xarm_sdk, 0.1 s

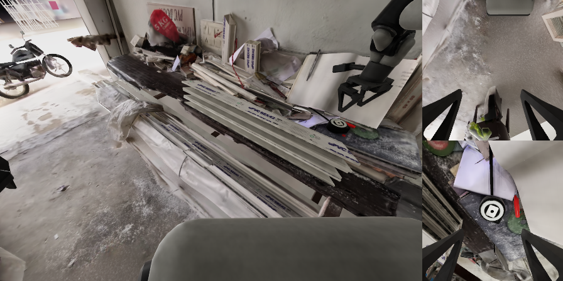R 504 -397 172, -1 -1 -100, 35 -94 0, 84. L 183 480 172, 0 0 -100, -100 1 0, 87. Base. Camera 63 61 468, 70 0 -72, -1 -100 -1
right.set_servo_cartesian([503.9, -396.6, 172.5, 179.8, 0.5, 20.7])
right.set_gripper_position(789)
left.set_servo_cartesian([182.9, 480.1, 172.3, 179.9, 0.0, -90.8])
left.set_gripper_position(821)
base.move(0.0, 0.0, 0.0)

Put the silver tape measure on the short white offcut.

right.set_servo_cartesian([505.2, -397.5, 159.0, 179.5, 0.1, 21.5])
right.set_gripper_position(692)
left.set_gripper_position(828)
